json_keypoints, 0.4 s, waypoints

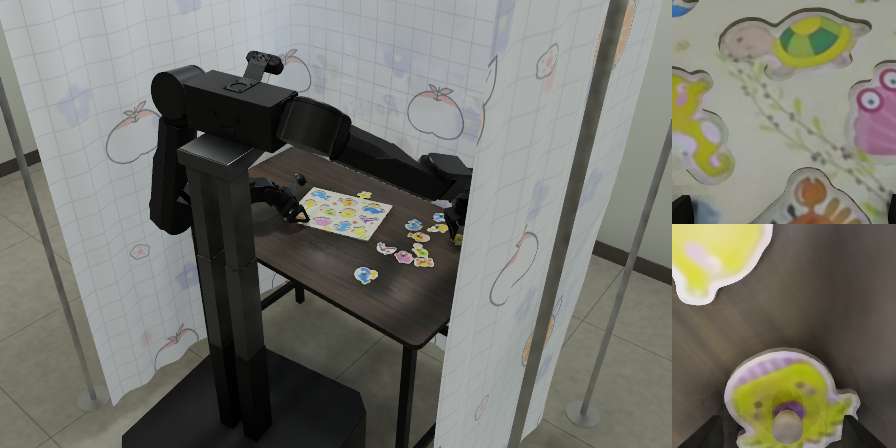R 609 -414 22, 1 2 -100, 75 -66 0, 49. L 457 80 19, 59 -39 -71, -56 -83 -1, 81. Base. Camera -1027 -971 1217, 70 43 -56, 53 -85 0
{"right": {"points": [607.7, -415.5, 141.9, 583.0, -390.6, 22.0, 634.9, -436.5, 21.8]}, "left": {"points": [386.7, 126.6, 103.9, 429.3, 38.3, 18.3, 485.3, 121.9, 19.1]}, "base": [0.0, 0.0, 0.000]}

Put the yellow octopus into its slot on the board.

{"right": {"points": [606.7, -418.5, 138.5, 581.3, -393.4, 18.7, 633.8, -440.0, 18.4]}, "left": {"points": [386.7, 126.6, 103.9, 429.4, 38.3, 18.4, 485.2, 121.8, 19.1]}}
